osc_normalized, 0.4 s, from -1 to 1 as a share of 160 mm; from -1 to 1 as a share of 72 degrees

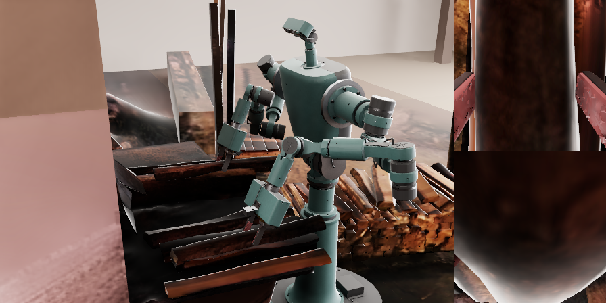R 394 54 143, 42 11 -90, 5 99 15, 77. L 452 475 95, 42 2 -91, 7 -100 1, 56. Camera 961 1676 823, -32 -88 -34, -94 34 0

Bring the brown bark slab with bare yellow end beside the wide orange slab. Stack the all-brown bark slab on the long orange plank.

[-0.048, 0.137, -0.056, -0.011, 0.006, 0.006, 0.17, 0.000, 0.026, -0.082, 0.001, 0.004, 0.005, 0.66]
